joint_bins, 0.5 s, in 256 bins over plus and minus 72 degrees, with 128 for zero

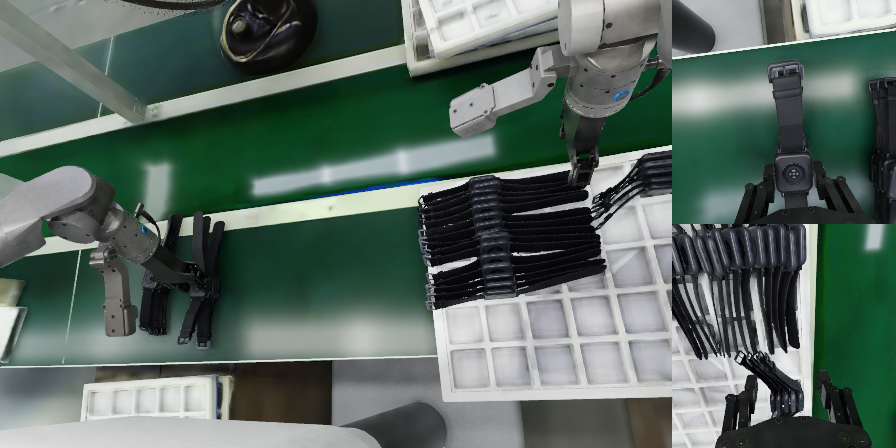R joints 91 63 -112 -98 11 32 65, 393 -315 146, 0 0 -100, 100 1 0, 57. L joints -88 62 123 -103 26 -46 -56, 268 300 62, -26 0 -97, 2 100 -1, 37. Camera 131 -208 720, 31 32 -89, 1 -94 -34

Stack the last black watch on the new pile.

128 128 128 128 128 128 128 202 128 128 128 129 128 127 128 203
